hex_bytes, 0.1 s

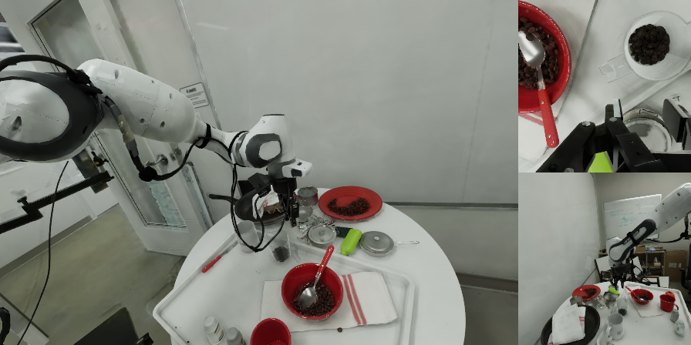R -1 436 563, -5 99 -9, -26 8 96, 40. Camera 597, -10 39 91, 97 24 0

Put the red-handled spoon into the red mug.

79A6D58097F484470785C
